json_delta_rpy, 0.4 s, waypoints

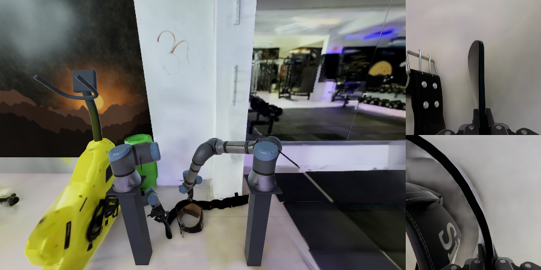R 462 80 86, -8 -12 -99, 98 -17 -6, 9. L 216 276 85, -24 -41 -88, -20 91 -37, 10. Camera -740 -78 1212, 94 2 -34, 2 -100 -2

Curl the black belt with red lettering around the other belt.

{"right": {"rotation": {"roll": 0.1, "pitch": 0.1, "yaw": 0.0}, "grip": 0.00}, "left": {"position": {"x": 10.8, "y": 1.2, "z": -0.9}, "rotation": {"roll": 0.3, "pitch": 0.0, "yaw": 6.1}, "grip": 0.00}}
